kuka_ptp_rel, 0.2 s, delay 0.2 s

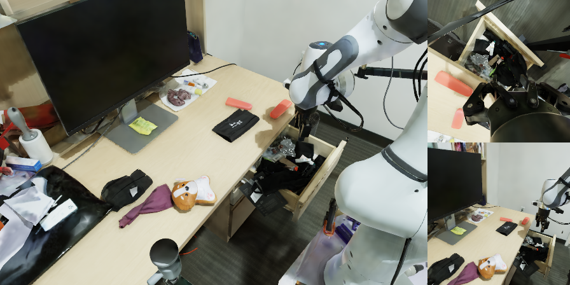R joints -70 26 25 -132 -24 153 -67, 383 -350 44, -1 0 -100, -67 74 1, 67. Camera 44 445 830, 48 -50 -72, -72 -69 0

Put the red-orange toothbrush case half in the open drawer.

PTP_REL {A1 1.58, A2 7.11, A3 1.04, A4 12.12, A5 -2.41, A6 -6.49, A7 -11.48}
GRIP(67.1)
